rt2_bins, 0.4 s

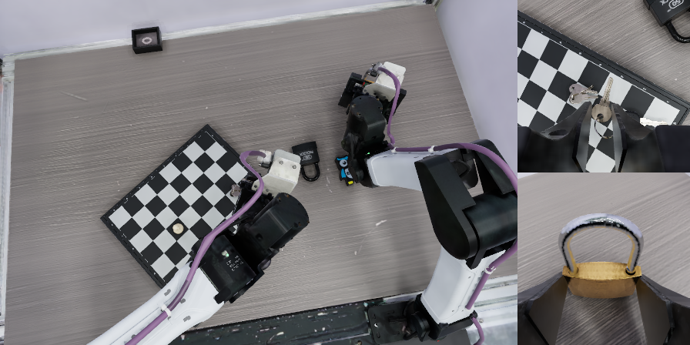R 501 -324 45, 83 -52 -20, -52 -85 3, 66. L 284 -20 114, 73 -22 -65, -42 -89 -18, 18. Camera 152 0 755, 26 -4 -96, -16 -99 0

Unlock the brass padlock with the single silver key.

0 128 128 128 128 127 127 180 128 128 128 128 128 128 255
